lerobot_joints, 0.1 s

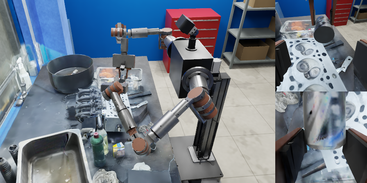R joints -3 76 35 -89 83 103 9, 382 -53 300, 8 33 -94, 97 -25 0, 39. L joints -144 -57 138 -106 -107 56 41, 419 82 325, -23 -91 -35, -97 24 0, 64. Camera 426 1314 1107, -8 -82 -56, -99 10 0
{"right_j1.pos": -2.6, "right_j2.pos": 76.2, "right_j3.pos": 35.1, "right_j4.pos": -89.3, "right_j5.pos": 83.1, "right_j6.pos": 103.4, "right_j7.pos": 9.0, "right_grip.pos": 54, "left_j1.pos": -143.8, "left_j2.pos": -56.5, "left_j3.pos": 138.2, "left_j4.pos": -105.6, "left_j5.pos": -107.0, "left_j6.pos": 56.0, "left_j7.pos": 40.9, "left_grip.pos": 89}

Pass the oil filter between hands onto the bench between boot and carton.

{"right_j1.pos": -3.3, "right_j2.pos": 76.7, "right_j3.pos": 36.2, "right_j4.pos": -89.5, "right_j5.pos": 82.4, "right_j6.pos": 103.9, "right_j7.pos": 8.6, "right_grip.pos": 0, "left_j1.pos": -144.0, "left_j2.pos": -56.7, "left_j3.pos": 138.6, "left_j4.pos": -106.1, "left_j5.pos": -106.7, "left_j6.pos": 55.6, "left_j7.pos": 40.2, "left_grip.pos": 88}
